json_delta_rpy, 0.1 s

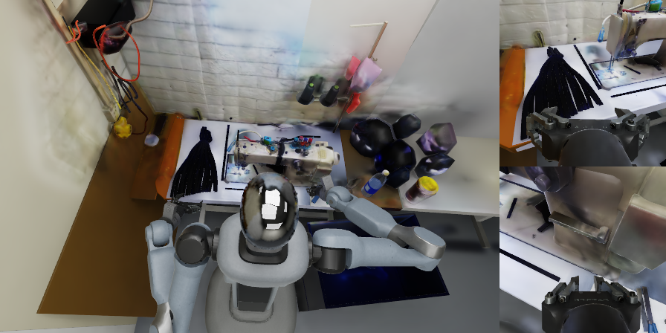R 429 -267 46, 51 23 -83, 42 -91 1, 26. L 299 323 140, 77 -22 -59, -28 -96 -1, 103. Camera -196 44 1329, 50 1 -87, 6 -100 2

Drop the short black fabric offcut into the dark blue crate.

{"right": {"position": {"x": 4.6, "y": 24.3, "z": -0.1}, "rotation": {"roll": 0.7, "pitch": -1.7, "yaw": -0.1}, "grip": 0.24}}
